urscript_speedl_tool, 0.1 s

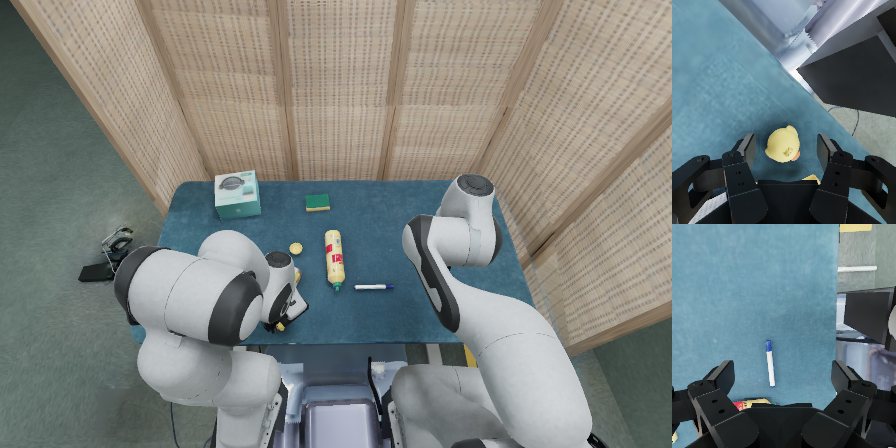R 276 843 440, 0 100 2, -5 2 -100, 85. L -163 1133 353, -7 97 -21, -70 -20 -68, 55. Camera 1163, 1 84 55, 100 -1 0

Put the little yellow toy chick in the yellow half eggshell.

speedl(in_tool([0.000, 0.000, 0.000, 0.00, 0.00, 0.00]), a=5) # right
rq_move(0) # right
speedl(in_tool([0.000, 0.000, 0.000, 0.00, 0.00, 0.00]), a=5) # left
rq_move(106) # left
